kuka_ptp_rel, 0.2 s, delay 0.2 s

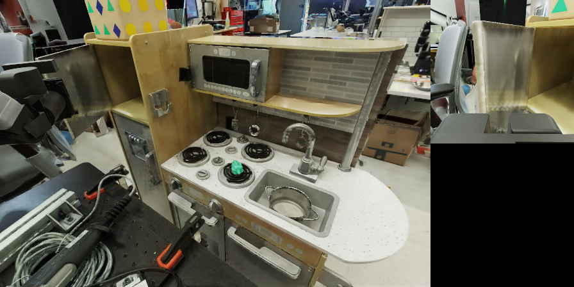R joints 42 115 50 64 -18 -1, 356 386 355, 50 86 -2, 86 -50 0, 0. Camera 194 -328 580, 63 55 -54, 64 -77 -4

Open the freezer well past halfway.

PTP_REL {A1 -0.08, A2 0.03, A3 -0.06, A4 -0.08, A5 -0.15, A6 -0.04}
GRIP(2.6)
